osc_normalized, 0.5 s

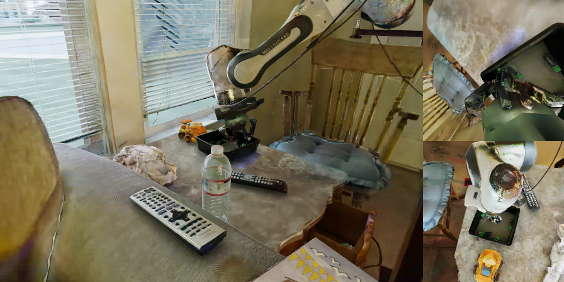R 641 -71 25, -29 -14 -95, 75 58 -32, 28. Camera 222 786 449, 50 -77 -40, -83 -55 2

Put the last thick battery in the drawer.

[0.000, -0.001, -0.004, 0.009, -0.002, 0.005, 0.99]
